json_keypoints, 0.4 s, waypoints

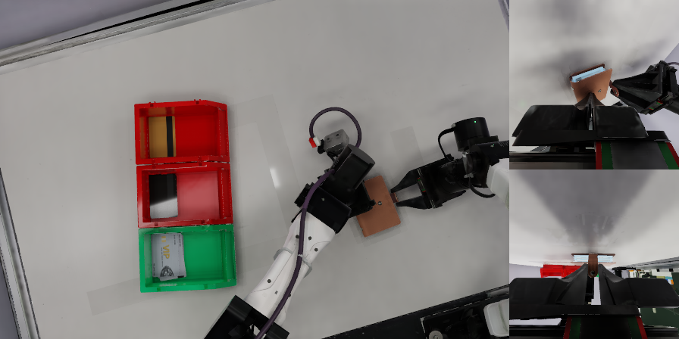R 281 -236 34, -3 46 -89, -100 -8 0, 20. L 287 -164 34, 4 -50 -86, 8 -86 51, 0. Camera 294 66 1162, 10 -3 -99, -27 -96 0
{"right": {"points": [285.4, -290.7, 140.3, 301.3, -234.4, 33.6, 261.4, -237.7, 33.4]}, "left": {"points": [281.6, -103.2, 137.0, 287.5, -172.4, 38.6, 285.9, -155.2, 28.5]}}

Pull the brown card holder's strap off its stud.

{"right": {"points": [289.5, -295.5, 135.0, 302.4, -244.4, 25.6, 265.3, -248.0, 25.9]}, "left": {"points": [282.3, -103.6, 136.9, 287.5, -169.8, 36.5, 285.7, -152.3, 26.9]}}
